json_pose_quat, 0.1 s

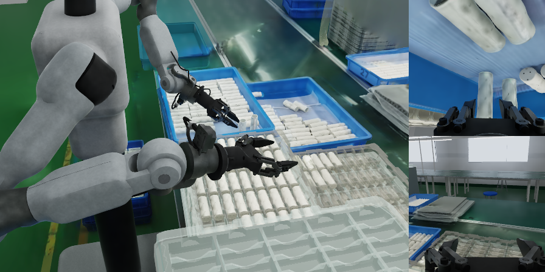R 418 -334 380, 94 25 -23, 26 -97 0, 89. L 469 186 127, 72 -49 -49, 55 83 -3, 38. Camera 85 -1005 926, 18 80 -57, 98 -21 0
{"right": {"position": [0.418, -0.334, 0.380], "rotation": [0.079, -0.778, -0.104, -0.614], "gripper": 0.089}, "left": {"position": [0.469, 0.186, 0.127], "rotation": [0.480, 0.241, 0.828, -0.159], "gripper": 0.038}}

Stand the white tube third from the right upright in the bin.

{"left": {"position": [0.450, 0.193, 0.134], "rotation": [0.426, 0.221, 0.865, -0.148], "gripper": 0.040}}
